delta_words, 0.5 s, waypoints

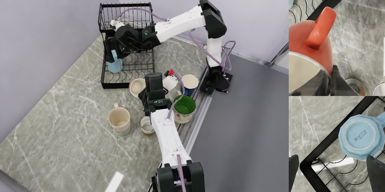R -161 680 635, -74 50 45, 63 29 72, 86. L -5 688 415, -6 67 74, 70 56 -45, 7. Camera 862, -1 86 51, 100 1 0

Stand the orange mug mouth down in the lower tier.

R right 52 up 59 near 100 tipnear 40 ccw 24 tipleft 16 open 1 L left 57 up 92 near 11 tipaway 31 cw 21 tipleft 25 close 7
